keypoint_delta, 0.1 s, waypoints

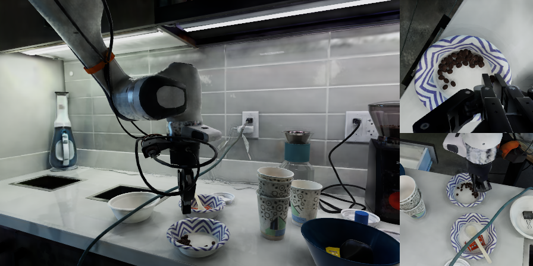R -37 239 571, 0 100 0, -23 0 97, 11. Camera 323, 0 9 100, 100 1 0

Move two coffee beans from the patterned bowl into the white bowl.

R459482532501500513499500489
